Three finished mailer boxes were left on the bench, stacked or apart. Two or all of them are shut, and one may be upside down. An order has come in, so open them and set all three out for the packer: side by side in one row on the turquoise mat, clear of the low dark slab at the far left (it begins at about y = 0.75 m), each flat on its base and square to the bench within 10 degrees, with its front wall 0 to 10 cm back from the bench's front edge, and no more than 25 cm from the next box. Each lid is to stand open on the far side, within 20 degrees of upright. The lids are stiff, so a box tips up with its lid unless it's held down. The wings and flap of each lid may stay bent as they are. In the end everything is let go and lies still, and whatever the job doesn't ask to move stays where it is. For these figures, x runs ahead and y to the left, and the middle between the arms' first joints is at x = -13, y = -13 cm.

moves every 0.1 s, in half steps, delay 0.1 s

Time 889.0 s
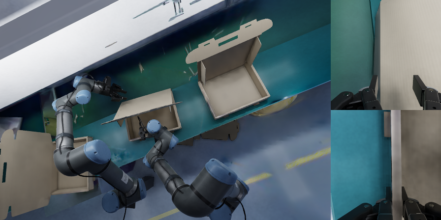C574 R424826279480598495476500597013 L380794343571570491520467408050

hold
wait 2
L489492491
L458472461500494502500
L421442417498486504500
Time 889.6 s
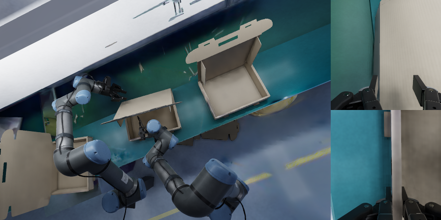C574 R424826279480598495476500597013 L379793342571570491521467408050

L391420371497476508500
L383410334495472508500
L393414303495468510500
L414428289493468507500
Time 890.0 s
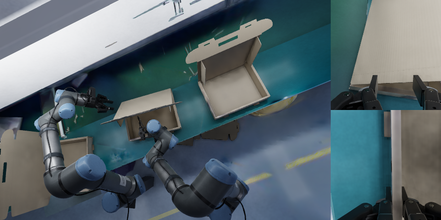C574 R424826279480598495476500597013 L361779318569572499535466413050

L445446289493468507500
L473468308493470505500
L494486336493474505500
L505498378494480503500
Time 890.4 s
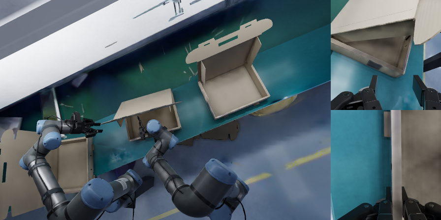C574 R424826279480598495476500597013 L352770282565575509552464423050

L506502424496488502500
L504502466498494502500
L501502492
hold
